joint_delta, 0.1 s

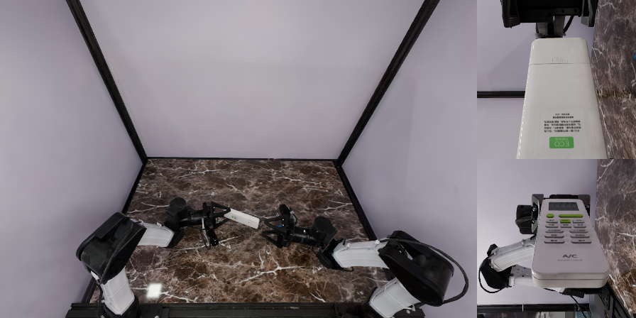R joints 44 95 28 66 -38 90, 239 -62 176, 21 98 -1, -1 -1 -100, 88. L joints -29 105 38 65 53 90, 301 82 166, 14 -99 -1, -3 1 -100, 54. Camera -88 60 874, 69 -2 -72, -1 -100 3

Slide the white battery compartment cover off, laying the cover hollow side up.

R562499471542717505500 L502492496512492505489
